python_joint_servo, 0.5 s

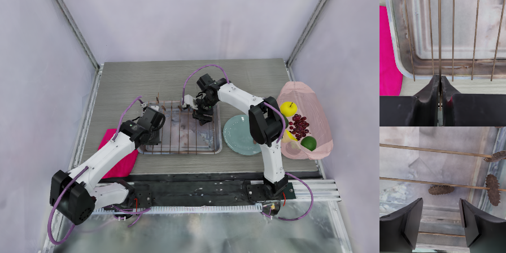R joints 31 123 99 -52 -24 -58, 365 -35 54, -3 47 -88, 100 4 -1, 55. L joints -35 69 53 -48 -15 -28, 227 184 124, 50 -3 -87, -6 -100 0, 2. Camera -154 37 941, 47 -1 -88, -5 -100 -1
right.servo_j([0.541, 2.147, 1.725, -0.906, -0.418, -1.014])
right.gripper.move(0.055)
left.servo_j([-0.608, 1.205, 0.927, -0.836, -0.270, -0.482])
left.gripper.move(0.002)

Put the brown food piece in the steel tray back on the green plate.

right.servo_j([0.539, 2.155, 1.640, -0.789, -0.453, -1.015])
right.gripper.move(0.054)
left.gripper.move(0.000)
